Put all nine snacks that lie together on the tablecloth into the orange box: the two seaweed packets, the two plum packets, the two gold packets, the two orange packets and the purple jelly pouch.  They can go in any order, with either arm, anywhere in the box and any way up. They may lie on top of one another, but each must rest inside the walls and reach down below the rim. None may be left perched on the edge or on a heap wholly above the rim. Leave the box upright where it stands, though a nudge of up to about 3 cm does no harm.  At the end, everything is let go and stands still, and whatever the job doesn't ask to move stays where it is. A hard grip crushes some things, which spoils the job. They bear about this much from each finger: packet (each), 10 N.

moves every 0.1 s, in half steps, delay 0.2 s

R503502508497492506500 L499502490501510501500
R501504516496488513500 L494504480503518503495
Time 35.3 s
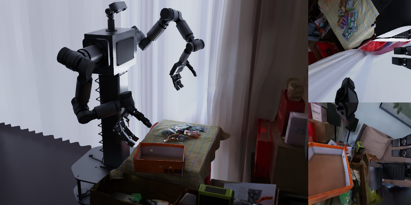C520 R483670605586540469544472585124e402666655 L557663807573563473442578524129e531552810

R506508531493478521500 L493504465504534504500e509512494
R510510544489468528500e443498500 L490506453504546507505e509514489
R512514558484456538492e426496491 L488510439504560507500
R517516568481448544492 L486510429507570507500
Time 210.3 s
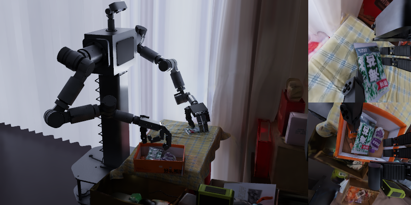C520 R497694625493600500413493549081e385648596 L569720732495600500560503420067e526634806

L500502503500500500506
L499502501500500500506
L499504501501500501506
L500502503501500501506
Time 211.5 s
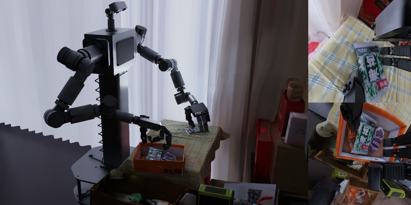C520 R497694625493600500413493549081e385648596 L569720732495600500560503420067e526633806

L499504501501500501506
L500502503501500501506
L500502503500500500506
L499502501500500500506
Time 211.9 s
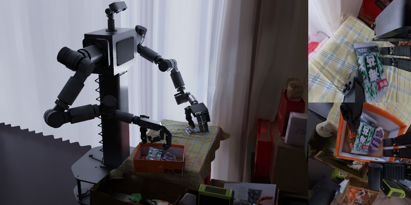C520 R497694625493600500413493549081e385648596 L569720732495600500560503420067e525634807

L499504501501500501506
L500502503501500501506
L500502503500500500506
L499502501500498500506
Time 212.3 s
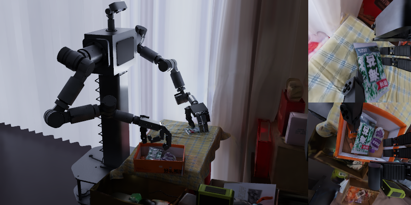C520 R497694625493600500413493549081e385648596 L569720732495600500559503420067e525634806

L497504503501498501506
L499502501501500501506
L500502503501500501505
L500502503501500501505
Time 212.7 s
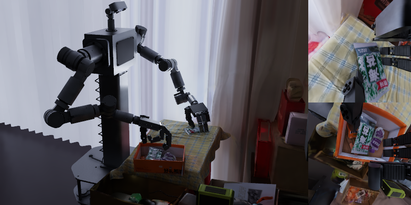C520 R497694625493600500413493549081e385648596 L569720732495600500560503420067e526633806

L499502501500500500506
L499498501500500500506
L500492503501500501506
L500488503501500501506
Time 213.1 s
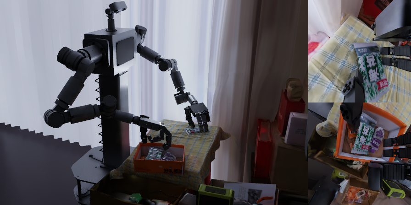C520 R497694625493600500413493549081e385648596 L569720732495600501560504420067e527632806

L500484500500500500506
L501488499499500501506
L501494499499500501506
L500498500500500500506
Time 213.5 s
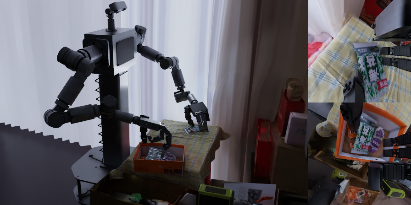C520 R497694625493600500413493549081e385648596 L569719733493600502560505420067e528629805

L500500500500500500506
L501498499499500499506
L500498500499500499506
L500500500500500500506
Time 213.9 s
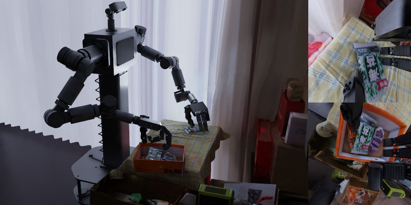C520 R497694625493600500413493549081e385648596 L569719733494600501560505420067e528629805

L503500500500500500506
L500500500500500500506
L500500500500500500505
L500500500500500500505
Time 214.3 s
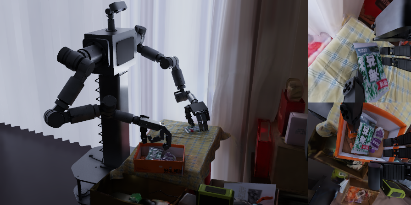C520 R497694625493600500413493549081e385648596 L569719733494600501560505420066e529627804

L500500500500500500506
L500500500500500500506
L489496494500492500506
L477492486499484501506
L459484470497474503506
L444484463497464503506
L444486463496468504506
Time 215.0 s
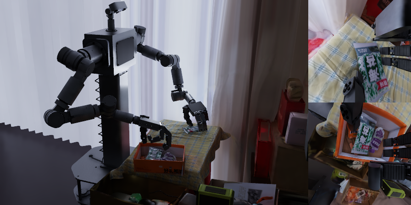C520 R497694625493600500413493549081e385648596 L564718731494600501569505427066e529623799

L452490469497476503506
L465494476497478503506
L472498483497478503506
L462500476497468503506
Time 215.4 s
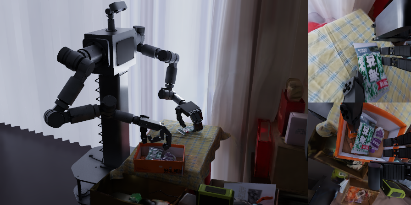C520 R497694625493600500413493549081e385648596 L554716724493600497582504443066e526619789

L448500467497458503506
L432504460496452504506
L425506456494450506506
L429508460496456507506e434560481
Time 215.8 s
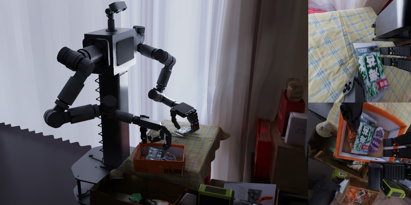C520 R497694625493600500413493549081e385648596 L543716717494599492596504473066e516625782

L439508467497462506506e434562493
L459506479497472503506
L470506487499480501506
L479506490499486501506
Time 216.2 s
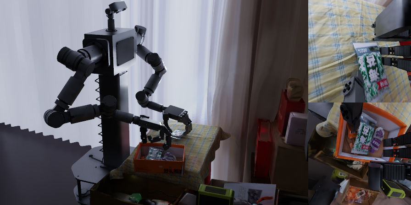C520 R497694625493600500413493549081e385648596 L533716711494599488600506495066e504634778

L482508490499488501506e467534510
L487514493499494501506e472538517
L490522496499498501506
L496514499500500500505
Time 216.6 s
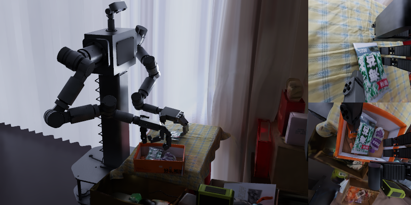C520 R497694625493600500413493549081e385648596 L529718708494599486600507503066e496639778

L494504500501500501506
L499500499500500500506
L500500500500500500506
L500500500500500500506
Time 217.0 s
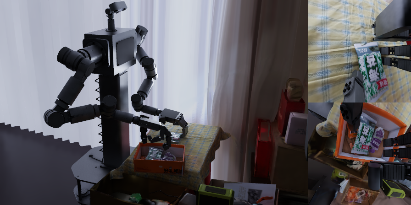C520 R497694625493600500413493549081e385648596 L529720708494599487600506504066e494642779

L500500500500500500506
L500500500500500500506
L500500500500500500520
L500500500500500500520
L500500500500500500507
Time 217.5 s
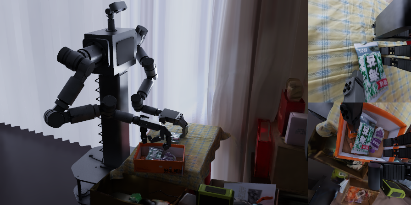C520 R497694625493600500413493549081e385648596 L529720708494599487600506504073e493642779

hold
hold
hold
L500498500500500500510
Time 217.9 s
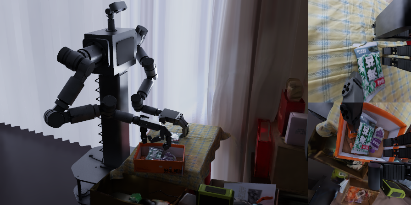C520 R497694625493600500413493549081e385648596 L529720708494599487600506504076e494641778

L500494500500500500510
R504500516 L501478501500500500505
R510498530501502499500 L501464504e540490509
R518496558503506497500 L511440514e568474514
R525494579501508496500 L517422526
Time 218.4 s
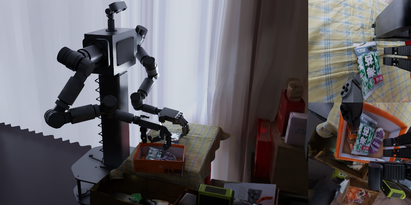C520 R498694628493600500413493550081e386651601 L528716709494599487600507504084e500638779

R534492605501510496500 L538418552506506500506
R538492618501510496500 L552424575510512501506
R542494627504512496505e542544644 L565426591511514500508
R542498627503512494505e539526650 L565428596511514503506e600384550
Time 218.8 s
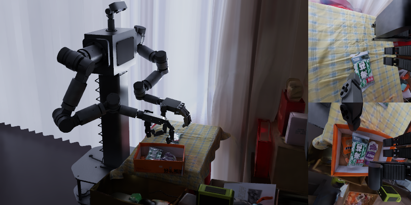C520 R506693652496600501417496556082e393663626 L536699721492599492600508497090e520623785

R542506625501512493500 L559438588510510501506e575386541
R540516626501512496500 L553444577510508499500
R541522623501512496500 L535460552507506501500
R541524620501510496500 L524474535504504501500
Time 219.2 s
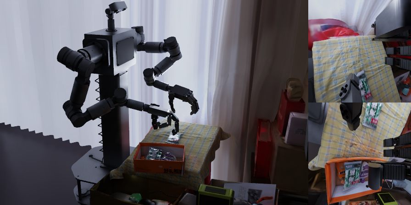C520 R513695676499600502421498562084e399665652 L546688737491600500599509491096e534608793

R534522602499508496500 L511488517e504464496
R529518586499508496500e542466577 L503496506e493474479
R521512561499506499500e535472552
R515506541
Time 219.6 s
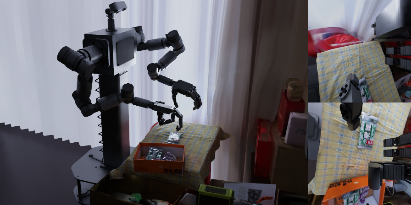C520 R520700699503600503426500567084e406660672 L548685742489599502599511489096e538599797

R507504518
R503500503 Le497492492
R500500500 Le497492492
hold
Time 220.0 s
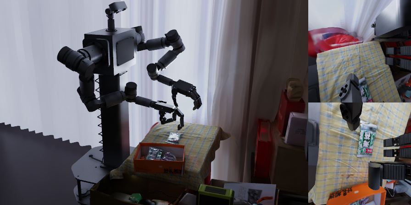C520 R522702704502600503426500568084e411657678 L548685742489599502599511489096e537598795

hold
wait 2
R507512493500498500500
R513524484500494500500
R516544479499490501500
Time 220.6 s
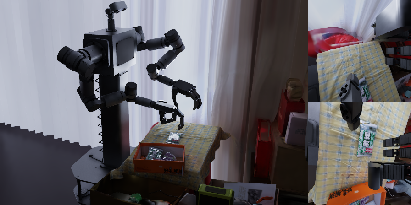C520 R523703703503600503426500567084e412658676 L548685742489599502599511489096e537598795

R520558477499486501500
R514550483499490501500
R506540492
R503520497
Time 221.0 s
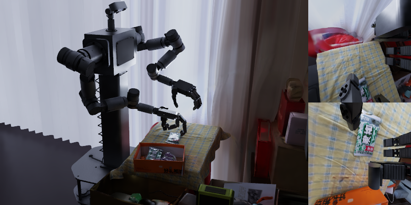C520 R526713699501600503421499562085e414660672 L548685742489599502599511489096e537598795

R501504499
hold
hold
hold
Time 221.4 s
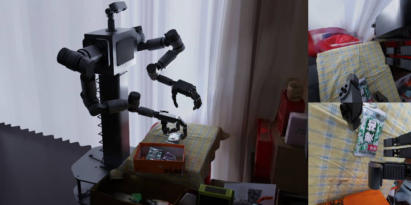C520 R526715699501600503421499561085e416660670 L548685742489599502599511489096e537598795

R500508497
R499516496
R497518497
R497516497
R499514499
R500512500
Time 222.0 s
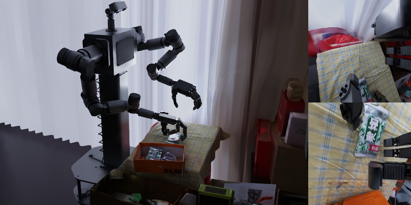C520 R525718699501600503421499561085e417660669 L548685742489599502599511489096e537598795

R500508500499500499495
R501504501499500499495
R500504503501500499492
R500502503501500499494
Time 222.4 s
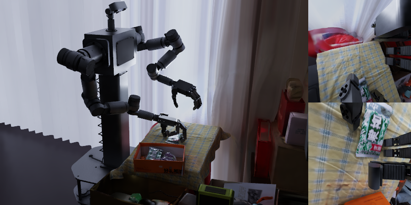C520 R525720699502600502421500561078e418660669 L548685742489599502599511489096e537598795

R497504503501500499493
R497504503
R497504503503500500495
R497504503506500500500
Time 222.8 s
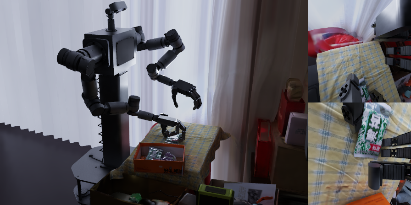C520 R525721699503600504421500562068e418660669 L548685742489599502599511489096e537598795

hold
hold
hold
hold
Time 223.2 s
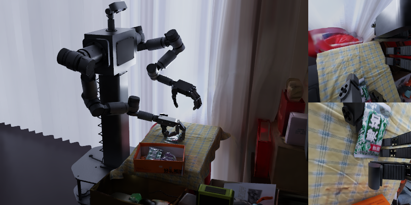C520 R525721699503600506421499562067e417660668 L548685742489599502599511489096e537598795

R500496500
R500492500
R500490500
R500488500
R500494500
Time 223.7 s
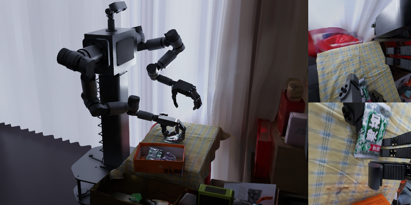C520 R525720699503600506421499562067e417660668 L548685742489599502599511489096e537598795

hold
hold
hold
R499486493
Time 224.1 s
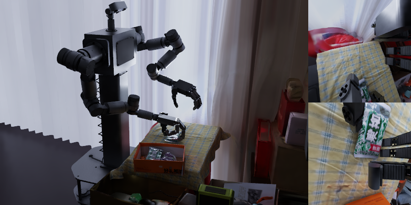C520 R525719699503600506421499562067e415661668 L548685742489599502599511489096e537598795

R497474486
R493458479
R492444472501498501500
R487428459501496501500
R486418449
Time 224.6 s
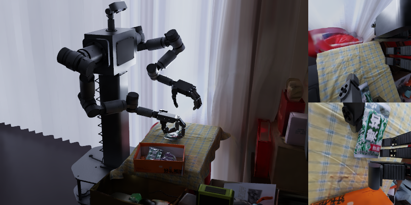C520 R524710695503600505421499561067e410662666 L548685742489599502599511489096e537598795

R482426433504496501500
R481438421504496504500
R479460408504494504500
R476478402503492503500
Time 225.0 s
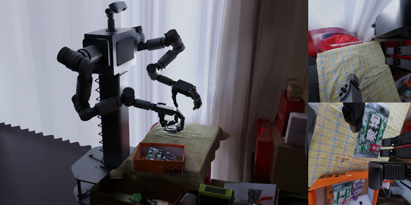C520 R520694678500600506419497558066e404665653 L548685742489599502599511489096e537598795

R475494395501494504500
R475502395501494504500
R475506395500492503500
R475504392500492503500
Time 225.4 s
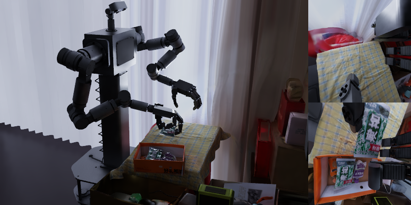C520 R515692659497600507417494555066e401665632 L548685742489599502599511489096e537598795

R475506392499494504500
R476506394499494504500
R479510411e479444402
R482514425e478452432
